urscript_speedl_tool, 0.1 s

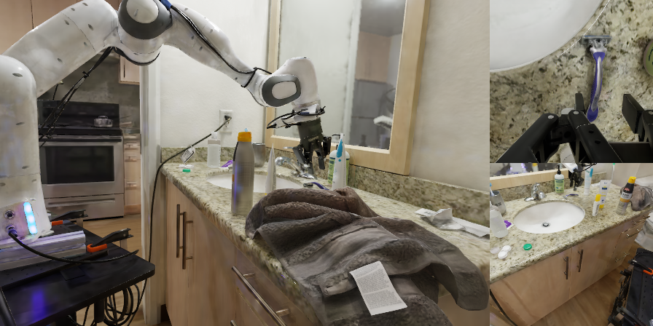R 236 150 951, 24 96 12, 86 -27 43, 44. Camera 224, 1 15 99, 100 -4 0

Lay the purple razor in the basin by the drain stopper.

speedl(in_tool([-0.013, 0.009, 0.090, 0.04, -0.01, -0.07]), a=5)
rq_move(127)
